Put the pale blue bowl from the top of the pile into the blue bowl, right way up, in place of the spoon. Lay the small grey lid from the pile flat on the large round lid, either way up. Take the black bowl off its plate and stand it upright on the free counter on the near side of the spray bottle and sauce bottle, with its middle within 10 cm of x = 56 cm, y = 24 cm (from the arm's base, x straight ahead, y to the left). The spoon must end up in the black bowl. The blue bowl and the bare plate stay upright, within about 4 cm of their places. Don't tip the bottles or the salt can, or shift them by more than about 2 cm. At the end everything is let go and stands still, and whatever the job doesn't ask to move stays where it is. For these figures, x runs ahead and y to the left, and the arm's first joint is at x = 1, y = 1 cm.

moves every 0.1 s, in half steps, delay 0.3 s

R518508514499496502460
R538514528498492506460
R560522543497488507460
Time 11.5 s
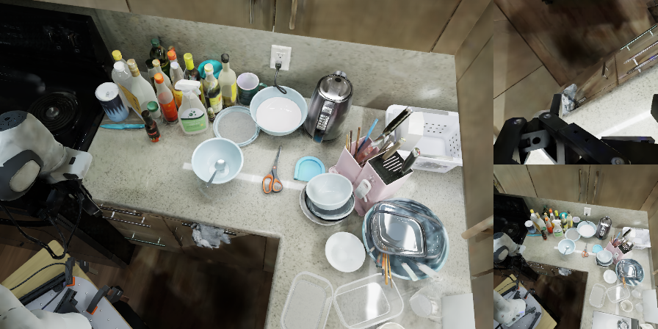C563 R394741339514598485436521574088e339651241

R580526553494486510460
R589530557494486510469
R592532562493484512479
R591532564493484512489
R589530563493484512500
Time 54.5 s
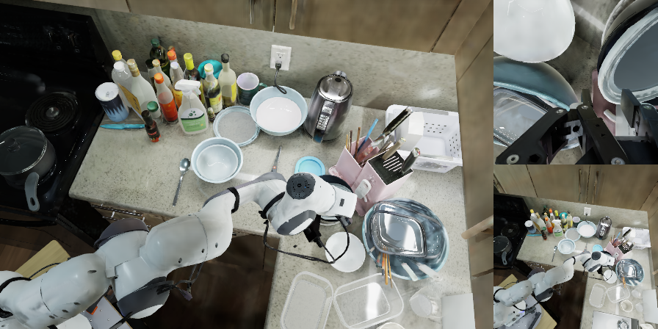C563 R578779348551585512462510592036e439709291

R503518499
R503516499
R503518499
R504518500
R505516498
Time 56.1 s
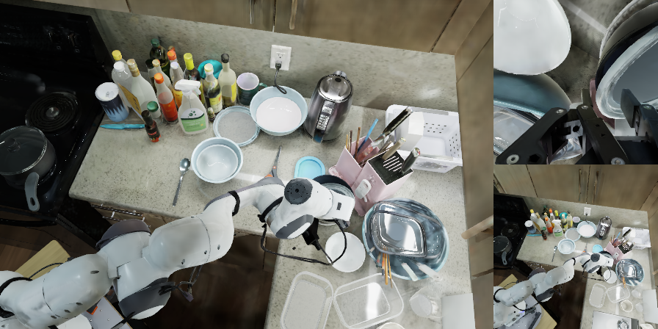C563 R578784348551585513461509592036e439710291

hold
hold
R502498501500500500464
R502498501500500500464
R502498501500500500467
R502498501500500500477
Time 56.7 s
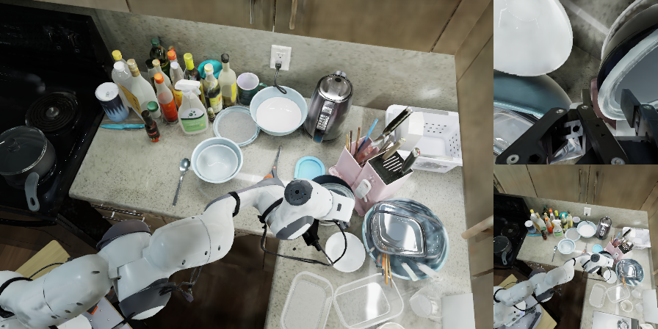C563 R578785348552585513461509592034e439711291

R500498500500500500487
R500498500500500500487
R500488500500500500487
R500480500
R491446496
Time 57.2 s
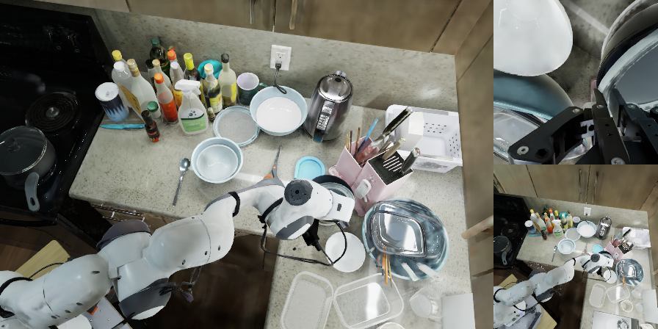C563 R578784348552585513461509592013e439710291

R480416492
R455394499500498504490
R426388507500498511490
R404422527500498515490
R390458540499500519490
R388488544499500519490
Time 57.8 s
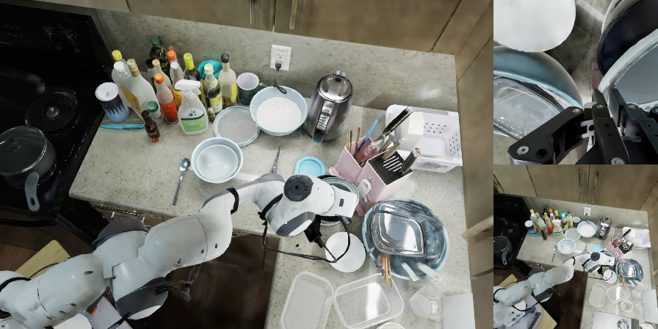C563 R579773349554583515461509592012e438705291

R390506549501502520490
R392510550503504520490
R400506547503504519490
R400500547502504518490
R400498547502506518490
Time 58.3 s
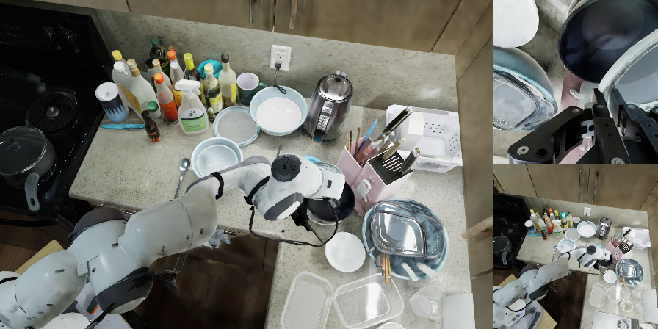C563 R566765359549586517458506590012e432691292

R403496545502506518490
R402496547503506519490
R401496549503506519490
R405498544502506518490
R404498546502504518490
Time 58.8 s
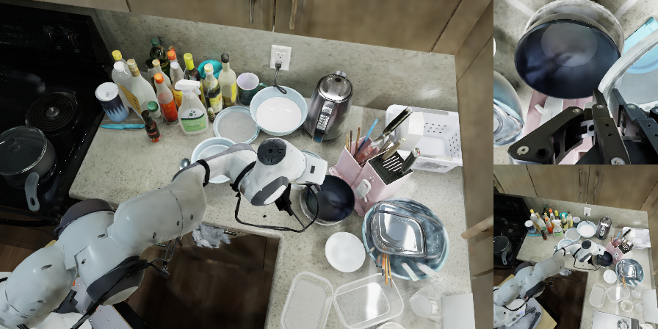C563 R552766371542589519457501590012e427686295

R402498547502504518490
R407496545502506516490
R405496544502506516490
R404496546502506516490
R408496543502506516490
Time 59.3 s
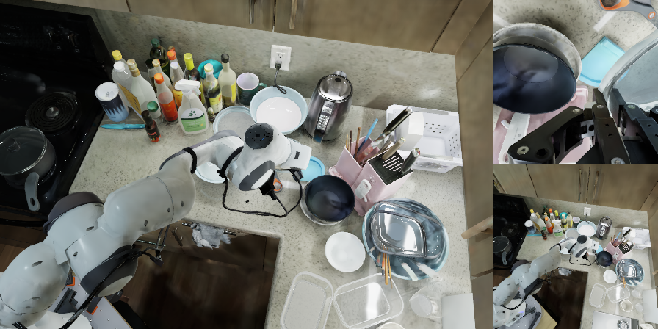C563 R539766382535591522456496590012e424683298

R407496545502506518490
R407496545502504518490
R410494542500504515490
R410494544500506515490
R409494546500506515490
